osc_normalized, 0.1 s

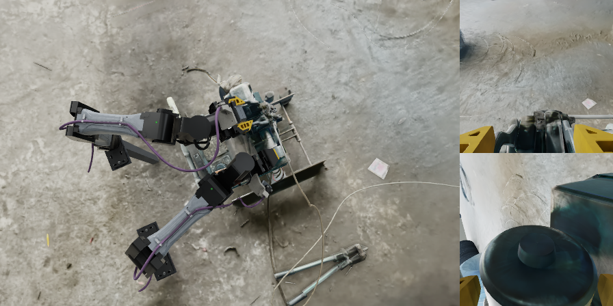R 501 -91 967, 81 4 -59, -59 0 -81, 75. L 478 44 1120, 96 0 -30, -2 -100 -8, 47. Camera 356 -130 1962, 5 11 -99, 91 -41 0

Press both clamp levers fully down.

[0.003, 0.002, 0.005, 0.001, 0.095, 0.002, -0.39, -0.043, 0.003, -0.056, 0.008, -0.017, -0.001, 0.00]
